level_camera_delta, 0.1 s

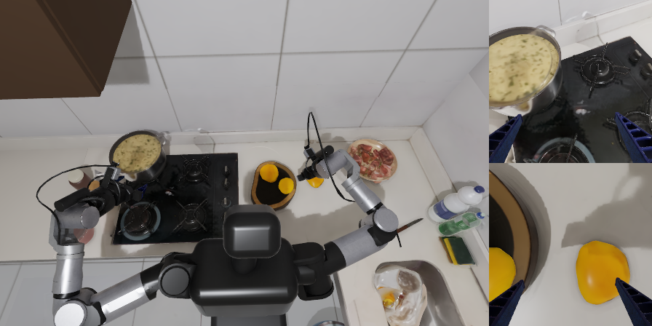R 301 1132 593, -15 91 38, 92 -1 38, 100. L -445 932 459, 26 59 76, 94 2 -34, 103. Camera 1214, -1 86 50, 100 1 0

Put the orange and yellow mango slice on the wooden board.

R552506495497494499499
